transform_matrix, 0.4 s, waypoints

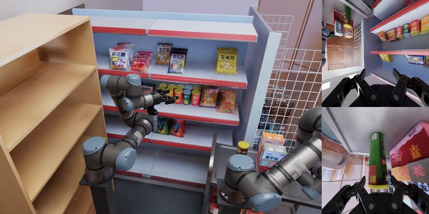R 362 -810 198, 88 11 -46, -13 99 -1, 82. L 401 4 559, 68 -73 -11, 73 68 0, 88. Camera -843 -132 1272, 83 14 -54, 17 -99 0
right matrix: -0.452 -0.130 0.883 0.362 -0.067 0.991 0.112 -0.810 -0.890 -0.008 -0.457 0.198; gripper: 0.082
left matrix: -0.074 0.734 0.675 0.401 0.077 0.680 -0.730 0.004 -0.994 -0.003 -0.107 0.559; gripper: 0.088

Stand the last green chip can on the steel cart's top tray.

right matrix: -0.451 -0.130 0.883 0.358 -0.067 0.991 0.112 -0.810 -0.890 -0.008 -0.456 0.203
left matrix: -0.075 0.733 0.676 0.401 0.077 0.680 -0.729 0.004 -0.994 -0.003 -0.107 0.559; gripper: 0.087
